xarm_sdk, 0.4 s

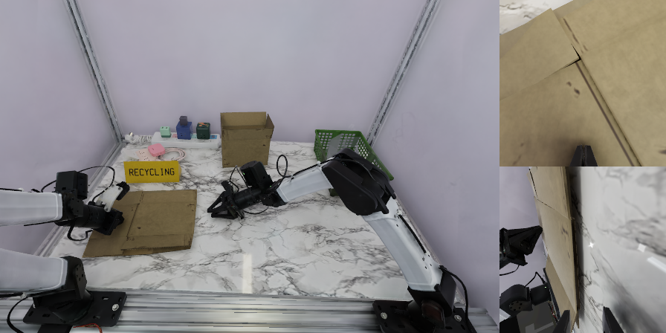R 287 126 28, -15 89 -43, 3 -43 -90, 24. L 243 405 24, 54 -20 -82, -37 -93 -1, 0. Camera -207 31 640, 77 -2 -64, 1 -100 5
right.set_servo_cartesian([287.2, 126.2, 28.1, -115.3, 2.4, 8.6])
right.set_gripper_position(229)
left.set_servo_cartesian([243.2, 404.6, 24.2, -179.3, -34.9, -21.8])
left.set_gripper_position(0)

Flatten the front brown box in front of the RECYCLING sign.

right.set_servo_cartesian([285.5, 123.9, 43.6, -115.0, 2.0, 8.9])
right.set_gripper_position(230)
left.set_servo_cartesian([240.8, 403.2, 22.2, -180.4, -34.5, -21.2])
left.set_gripper_position(2)
